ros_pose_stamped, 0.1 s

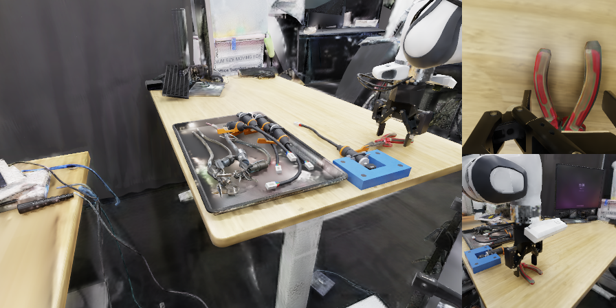R 400 -249 16, 0 0 -100, -97 25 0, 77. Camera 206 534 346, 66 -58 -48, -67 -74 -3
pose: {position: {x: 0.4000, y: -0.2494, z: 0.0157}, orientation: {x: 0.613, y: -0.790, z: 0.001, w: 0.000}}
gripper: {position: 0.0773}

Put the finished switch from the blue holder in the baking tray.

pose: {position: {x: 0.4032, y: -0.2471, z: 0.0157}, orientation: {x: 0.612, y: -0.791, z: 0.000, w: 0.001}}
gripper: {position: 0.0775}
